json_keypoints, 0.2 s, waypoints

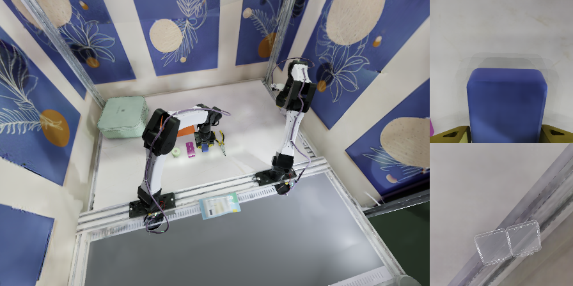R 422 -537 67, 3 -3 -100, 60 -80 4, 86. L 240 11 28, -3 6 -100, -3 -100 -6, 36. Camera -272 89 813, 55 -14 -83, -25 -97 1
{"right": {"points": [418.5, -533.2, 186.8, 389.9, -494.3, 64.8, 454.1, -578.9, 69.1]}, "left": {"points": [244.1, 3.5, 148.0, 239.3, -17.4, 26.7, 240.7, 38.5, 29.9]}}

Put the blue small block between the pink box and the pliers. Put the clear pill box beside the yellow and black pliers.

{"right": {"points": [421.0, -541.5, 166.3, 377.2, -508.0, 46.9, 452.2, -585.1, 46.3]}, "left": {"points": [253.0, -0.5, 143.0, 252.4, -9.4, 22.9, 252.5, 10.6, 23.1]}}
